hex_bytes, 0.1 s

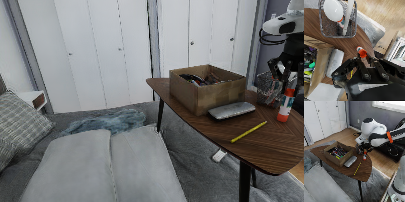R 388 213 485, 12 99 10, 65 0 -76, 26. Camera 319, -2 42 91, 100 5 0

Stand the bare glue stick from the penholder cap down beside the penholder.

800800800800800800EE7
